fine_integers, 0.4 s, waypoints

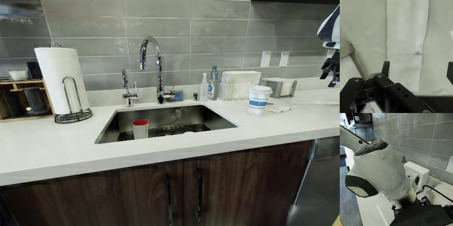R 386 -532 127, 29 -29 -91, -66 63 -41, 74. Camera 117 520 231, 85 -42 -32, -46 -89 -4
38608,-53227,12653,-11455,26952,-5801,7445

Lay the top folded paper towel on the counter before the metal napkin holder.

38529,-53195,12841,-11447,26951,-5771,7377
